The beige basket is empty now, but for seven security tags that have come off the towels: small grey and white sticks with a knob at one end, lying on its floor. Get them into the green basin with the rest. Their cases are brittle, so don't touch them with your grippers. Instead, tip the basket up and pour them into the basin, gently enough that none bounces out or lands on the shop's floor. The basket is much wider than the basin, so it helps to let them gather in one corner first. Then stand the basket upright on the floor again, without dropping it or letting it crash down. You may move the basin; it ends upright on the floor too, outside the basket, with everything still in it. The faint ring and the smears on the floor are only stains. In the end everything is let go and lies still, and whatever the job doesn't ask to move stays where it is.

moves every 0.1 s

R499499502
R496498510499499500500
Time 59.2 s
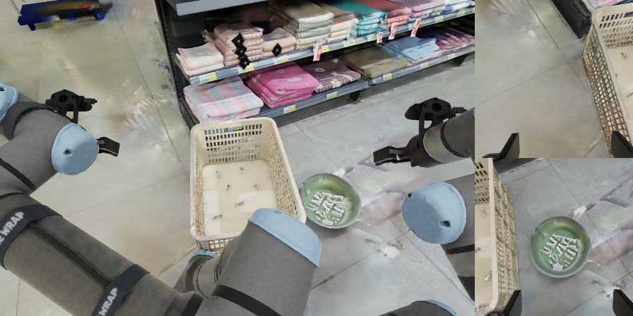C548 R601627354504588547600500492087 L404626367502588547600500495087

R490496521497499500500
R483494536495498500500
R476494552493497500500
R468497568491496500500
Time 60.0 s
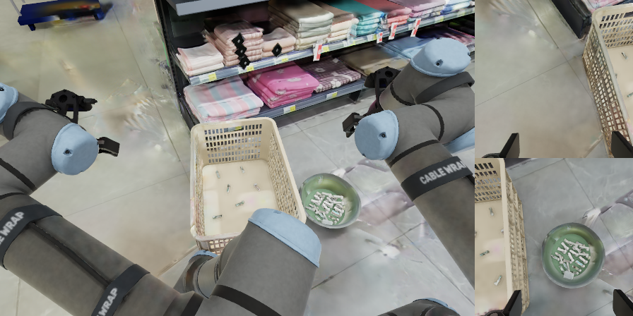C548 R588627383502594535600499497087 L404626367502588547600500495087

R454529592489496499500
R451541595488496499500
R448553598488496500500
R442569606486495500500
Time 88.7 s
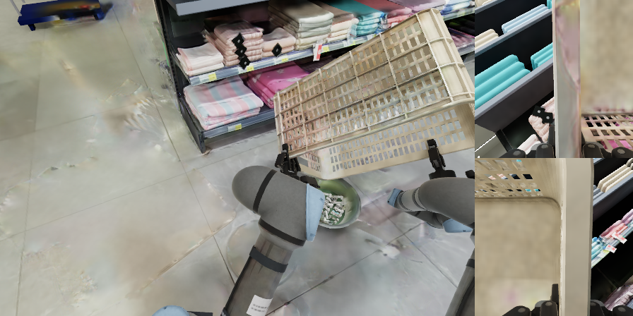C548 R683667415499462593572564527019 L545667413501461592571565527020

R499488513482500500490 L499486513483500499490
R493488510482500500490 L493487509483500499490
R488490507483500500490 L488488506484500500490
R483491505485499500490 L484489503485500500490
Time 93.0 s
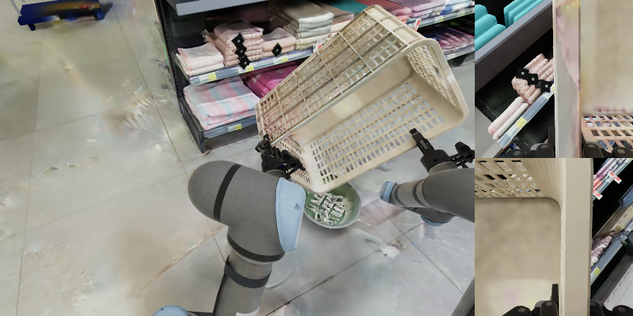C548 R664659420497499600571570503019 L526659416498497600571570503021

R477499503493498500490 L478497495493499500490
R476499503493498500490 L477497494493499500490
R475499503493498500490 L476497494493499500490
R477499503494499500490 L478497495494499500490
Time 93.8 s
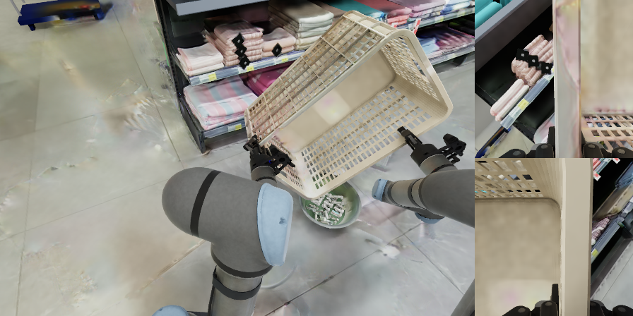C548 R653659422494511599572570497019 L515658413496509600571570497021

R475501503492498499490 L477500492492498499490
R475501503492498499490 L477500491492498499490
R475501503492497500490 L477500491492498499490
R477501503493497500490 L479500492493498499490
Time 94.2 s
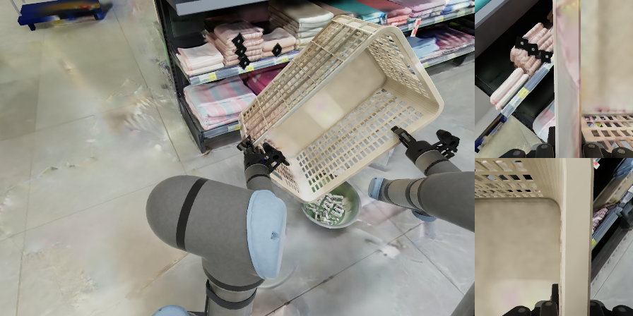C548 R647659422492517598572569493018 L509658412494515599572569494021

R477501503492497500490 L479500491493498499490
R477502503492497499490 L479501490492498499490
R476502503492497499490 L478502490492498499490
R476503503491497499490 L478502489491498499490
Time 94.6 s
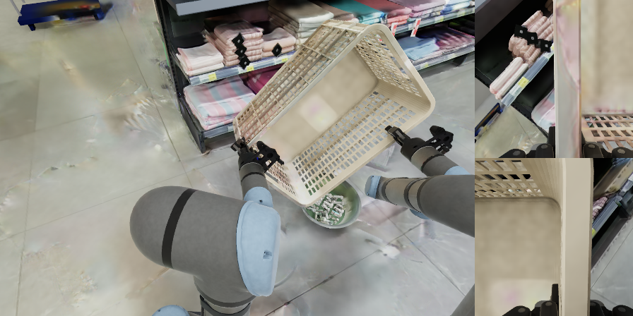C548 R642659423490524597572568491019 L504658410492521597572568491021

R476503503491497499490 L478502489491498499490
R476503503491497499490 L478502488491497499490
R475503503491497499490 L478502488491497499490
R480502502493498499490 L482502490493498499490
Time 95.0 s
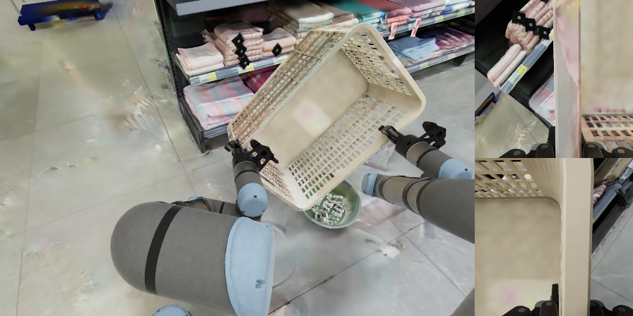C548 R636660424488531594573567487018 L499658407490529595573567488021

R480502502493498499490 L482503490493498499490
R480503502493498499490 L483504490493498498490
R479503502492497498490 L482504488492497498490
R477504502491497498490 L481504487491497498490
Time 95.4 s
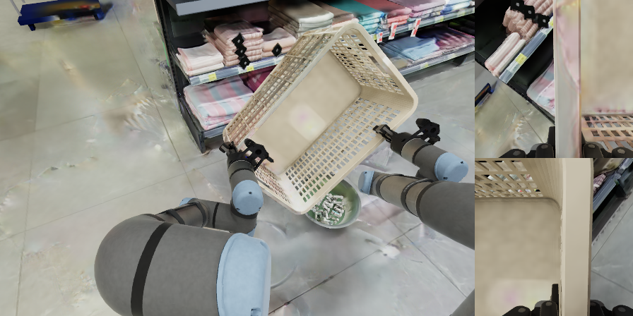C548 R631660424487536592574565485018 L494659405488534593574566485021

R477504503491497498490 L480504487491497498490
R476505503491497498490 L479504487491497498490
R478504502492497499490 L481504488491497498490
R478504502491497499490 L481505487491497498490
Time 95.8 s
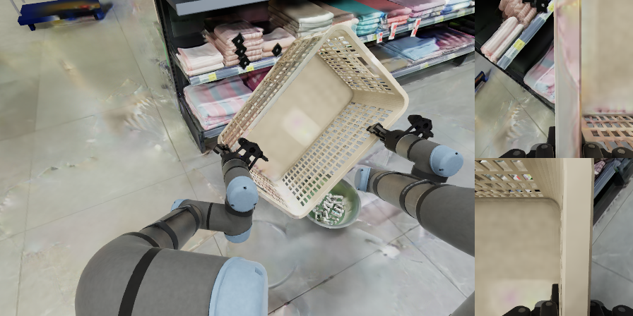C548 R626661425485543589575563482018 L489660402486542590575563482021

R478504502491497498490 L481505486491497498490
R477504503491496498490 L481506486491497498490
R476505503491496498490 L481507485491497498490
R476505503491496498490 L481507485491497498490
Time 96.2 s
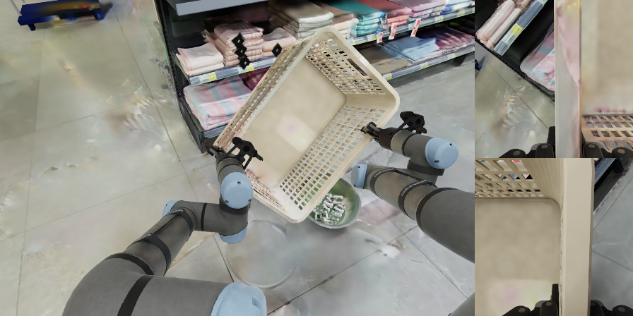C548 R620662425483550585577561479018 L484661399484548586577561480021

R476505503490496498490 L480507485490497497490
R480504502492497498490 L484506487492498498490
R480504502492497498490 L484506487492497497490
R480505502492497498490 L484507486492497497490
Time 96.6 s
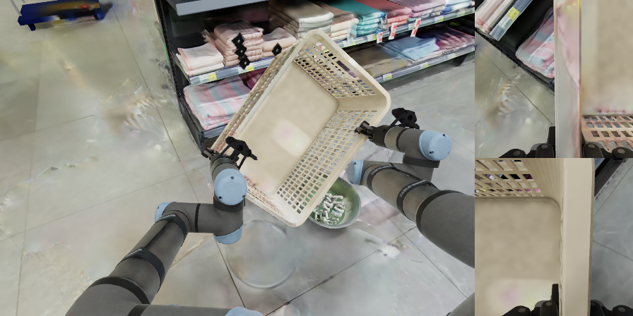C548 R615664426482557580578558477018 L480662396483555582578558477021

R478506502491497498490 L483507486491497497490
R477506502490497497490 L482508485490497497490
R477507502490497497490 L482508485490497497490
R477507502490497497490 L482508484490497497490
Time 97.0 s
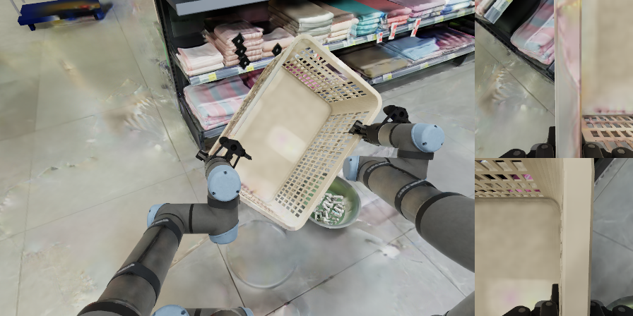C548 R610665426481563575580554474018 L475664393482562577580554475020

R482505502492497498490 L486506488492497498490
R482505502492497498490 L486506488492497498490
R481506502492497498490 L486506488492497497490
R479507502492497497490 L485508487492497497490
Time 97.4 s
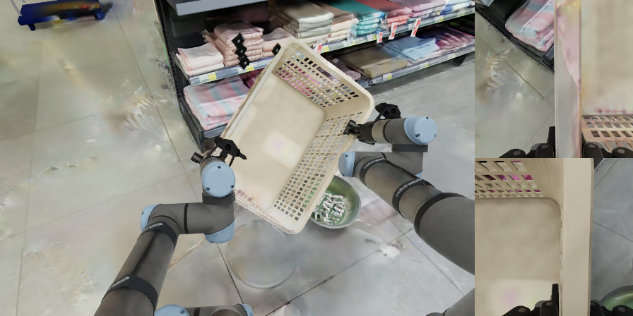C548 R605667427480569570582551473018 L472666390482567572582551473021

R478507502491496497490 L484509486491497497490
R477508502491496497490 L483509485491497497490
R477508502490496497490 L483509485490497497490
R477508502490496497490 L483509485490497496490
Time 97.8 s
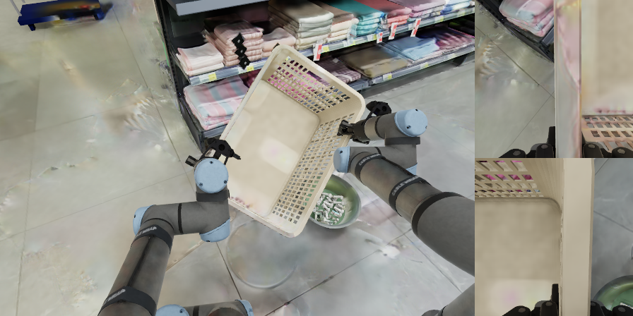C548 R600669427480574564584547471018 L468668387481573566584547472021

R477509502490497497490 L484510485490497496490
R477509502490497496490 L484511484490497496490
R477510502490497496490 L484511484490496496490
R477512502490496496490 L484512484490496496490
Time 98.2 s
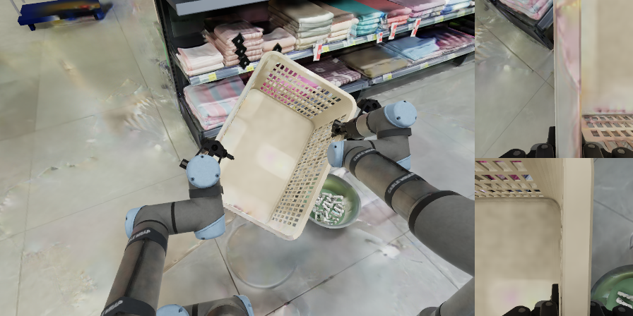C548 R595671427481580557586542470018 L463671383482579559586542470021

R477512502490496496490 L484512485490496496490
R478513502490496496490 L485512485491497496490
R478514501490496496490 L485512485491497496490
R478514501490497496490 L485513485491497496490
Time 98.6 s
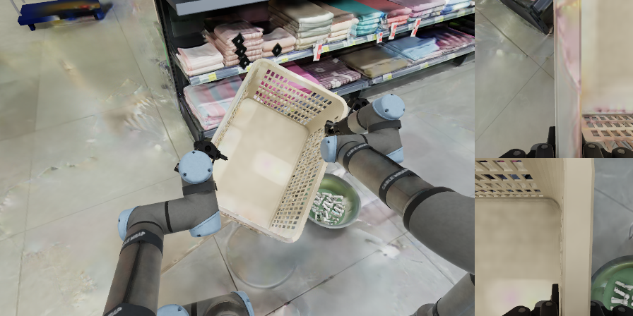C548 R589673427482585549588537470018 L459674379483584552588537470021

R479515501490497496490 L486513486491497496490
R479515501490497496490 L486513486491497496490
R479515501490497496490 L486513486491497496490
R483513501492498497490 L489511489492497496490
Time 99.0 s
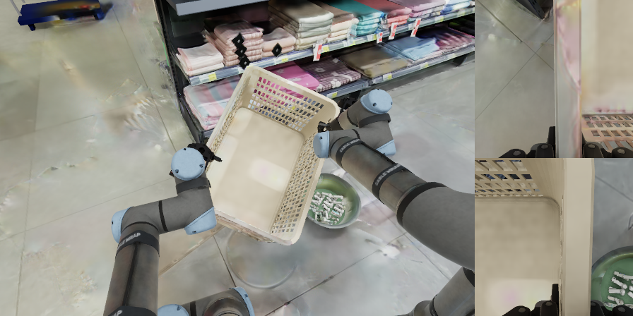C548 R584677427483589542590531469018 L456677376484588545590532469021

R483514501493498497490 L489511489493498496490
R483515501493498497490 L489512489493498496490
R482516502492497497490 L489514489492498496490
R482517502492497496490 L488515488492497496490
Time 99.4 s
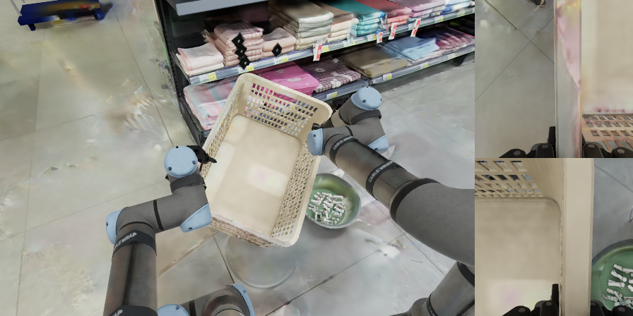C548 R580680428485592536591527469018 L453680373486591539591527469020

R481517501491497496490 L488515488492497496490
R481518501491497496490 L488516488492497496490
R482517501491497496490 L488515488492497496490
R483518501492498496490 L489516489492498496490
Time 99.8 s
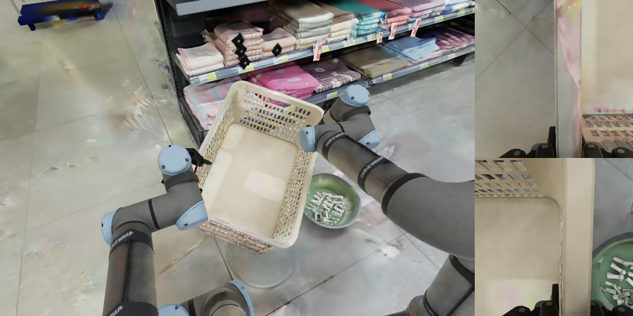C548 R576683428487595529593522470018 L450684371488594532593522470020

R483519501492498496490 L489517489492498496490
R484520501492498496490 L489518490492498496490
R484520501492498496490 L490519490492498496490
R484521501492498496490 L490519490493498496490
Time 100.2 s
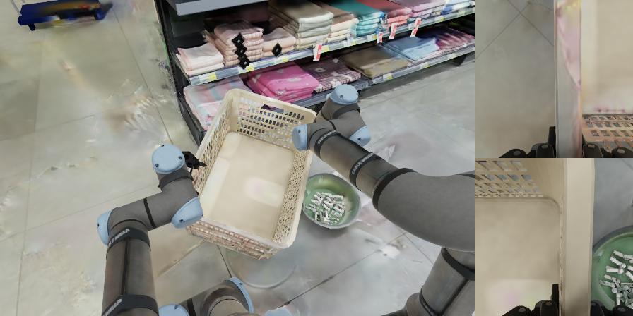C548 R572687428489597523594517471018 L447688368490596525594518470020

R484521500492498496490 L490519490493498496490
R484521500492498496490 L490519490493498496490
R486519500493498497490 L491518490493498496490
R486520500493498497490 L492519491493498496490
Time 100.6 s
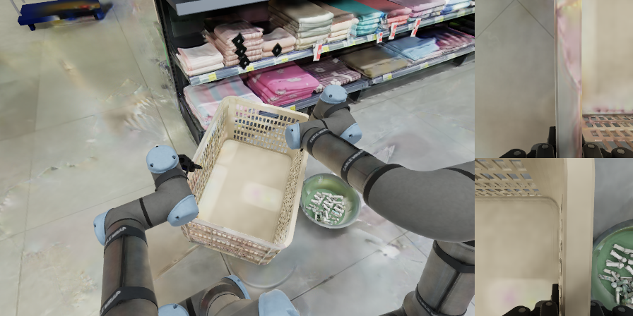C548 R568692428492598517595513471018 L444692366492598520595513471020

R487521500494499497490 L493520491493498496490
R488522501494499497490 L493521492494498496490
R488523501494499497490 L493522492494498496490
R488524501493499497490 L493523492494499496490
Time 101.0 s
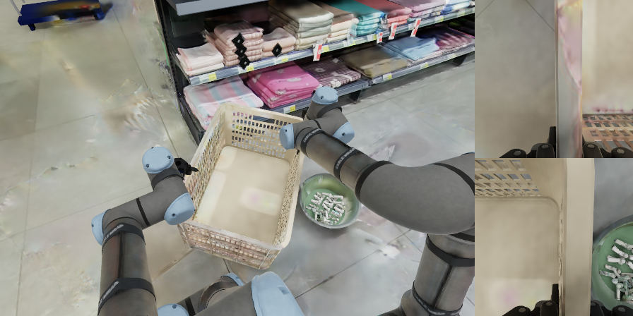C548 R565696428494599512596509472018 L442696364495599515596509472020

R488524500493498496490 L493524492494499496490
R489524500493498496490 L493524492494499496490
R489522500494499496490 L494522492494499497490
R491522500495499497490 L495521493495499497490
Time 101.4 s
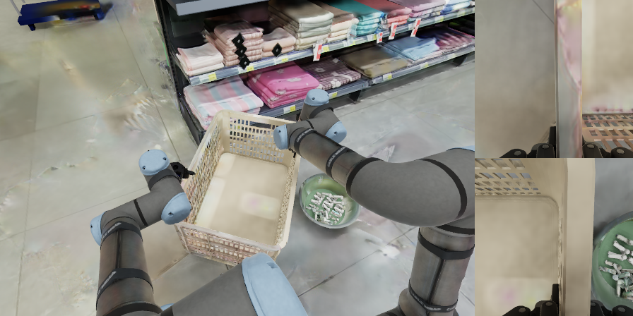C548 R562701428497600507596505473018 L440701363497599510596505473019

R493521500496500498490 L496520495496499498490
R495520500497500498490 L497519496497499498490
R496518501497500499490 L498518497497499498490
R497517501 L499517497
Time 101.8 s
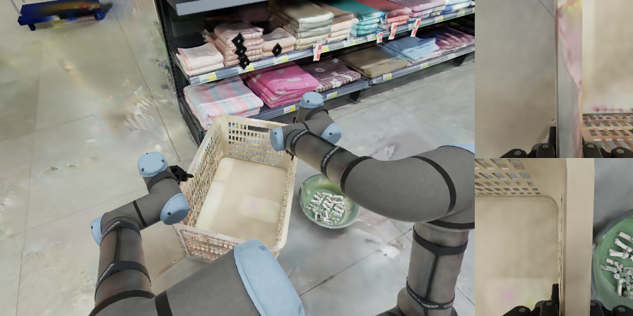C548 R561706428498600504596503473018 L439706362499600507596503473019

R497516501 L499515497
R497514501498500499490 L499514497
R497513501 L499512498498500499490
R498512501 L500511498
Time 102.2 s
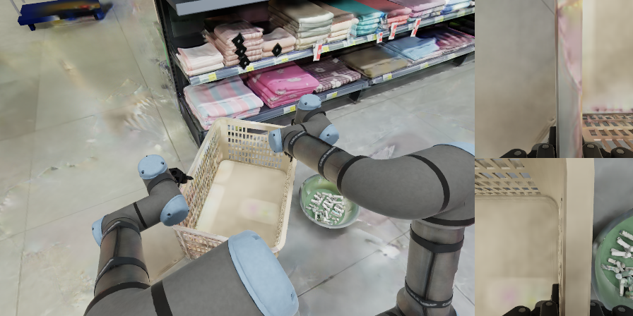C548 R560709428498600503596502473018 L439709362499600506596502474019

R498511501 L500510498
R498510501499500499490 L500510498
R498510501 L500509498
R499509500 L500509498
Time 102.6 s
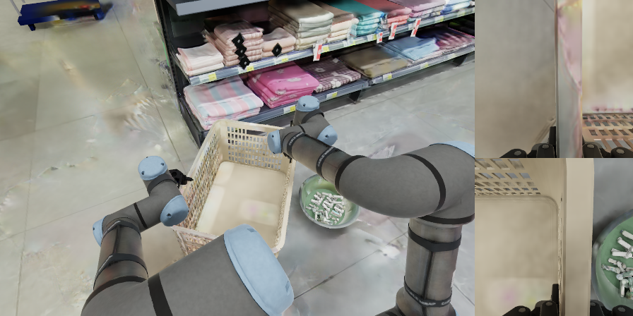C548 R560710428499600502596502474018 L438711361499600505596502474019

R499509500 L500508498499500499490
R499508500499500499490 L500507498
R499508500 L501507498
R499508500 L501506498
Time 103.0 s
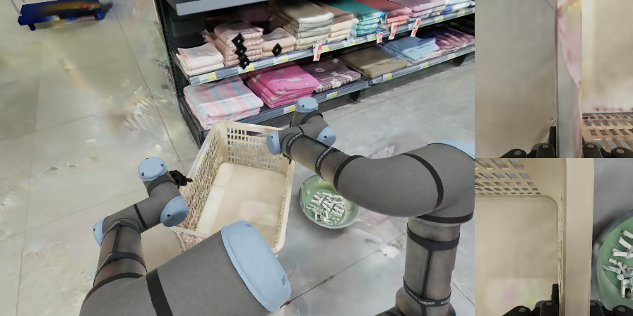C548 R559712428499600502596501474018 L438712361500600504596501474019

R500508501 L501506498
R499507501 L501506499
R499507501499500500490 L501505499499500499490
R500507501 L501505499
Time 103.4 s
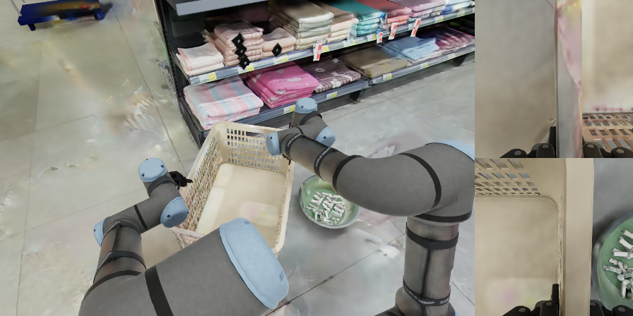C548 R559713428500600501596501474018 L438713361500600504597501474019

R500507500 L501505499
R499508500498500500490 L501506498
R500509500 L500506499
R500509499 L500505499
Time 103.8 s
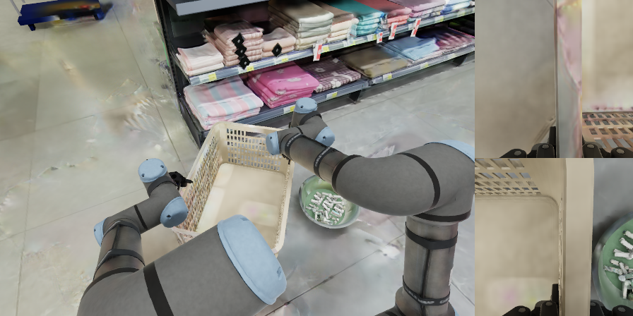C548 R559713428499600501597501474018 L438714361500600504597501474019

R500500500500500500490 L500500500
L500500500
hold
hold
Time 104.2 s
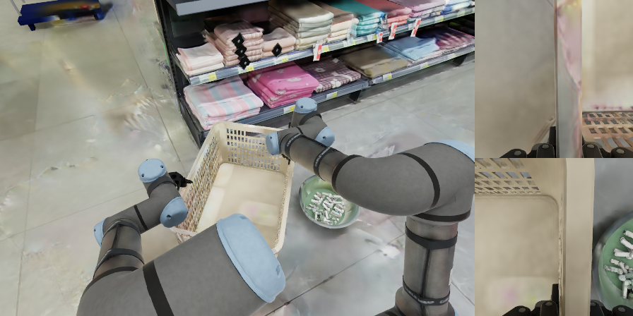C548 R559713428499600501597501474018 L438714361500600503597501474019

hold
hold
hold
R500501500500500500523 L501500500500500500522
R500501500500500500523 L501501500500500500522
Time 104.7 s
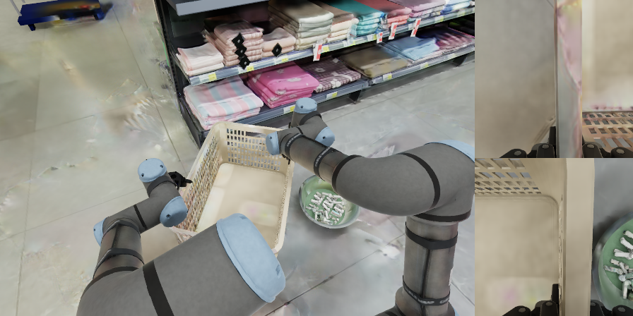C548 R559713428499600502597501474018 L438714361501600503597500474019

R500501500500500500523 L500500500500500500522
R500501500500500500523 L500500500500500500522
R500501499499500500518 L500500500500500500520
L500500500500500500505
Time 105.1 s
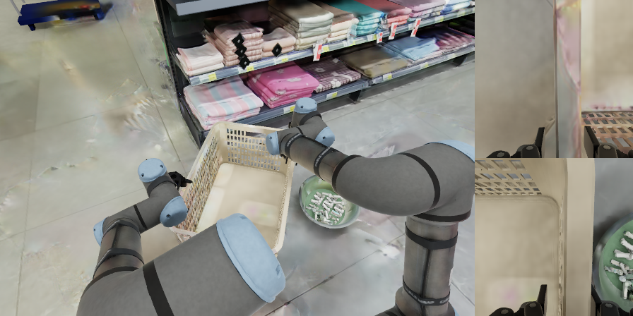C548 R559713428499600502597501474041 L438714361501600503597500474041

hold
hold
hold
hold
